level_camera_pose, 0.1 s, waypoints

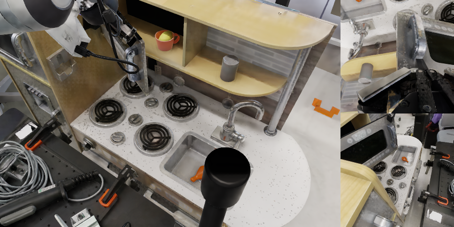R -92 411 552, 33 88 32, -68 -2 74, 0. Camera 812, 0 77 63, 100 0 0
R477603388533588532432498574000

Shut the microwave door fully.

R489603397533589531432500573000
